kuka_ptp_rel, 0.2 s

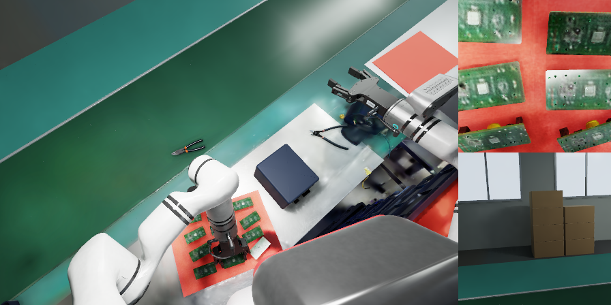R joints -10 122 -55 -105 -102 -60 119, 421 -332 239, 94 23 -25, 24 -97 -2, 64. L joints -49 -122 124 70 120 103 -240, 126 58 21, -45 1 -89, -3 -100 0, 57. Camera 134 66 734, 36 -13 -92, -33 -94 0

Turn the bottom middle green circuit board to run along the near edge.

L: PTP_REL {A1 0.41, A2 1.01, A3 0.19, A4 1.72, A5 -0.91, A6 0.18, A7 -1.68}
L: GRIP(50.2)
